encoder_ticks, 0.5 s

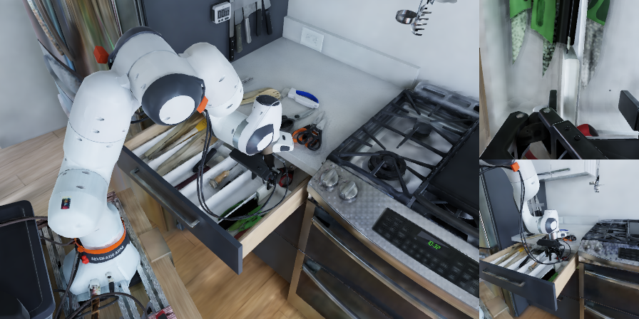R joints -25 25 27 -130 -23 151 3, 524 41 -91, -1 -1 -100, -29 96 -1, 66. Camera 33 -660 873, 35 61 -71, 87 -50 0
1768,2328,2359,564,1789,3769,2083,66

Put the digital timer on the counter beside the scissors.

1752,2338,2357,583,1799,3768,2064,58
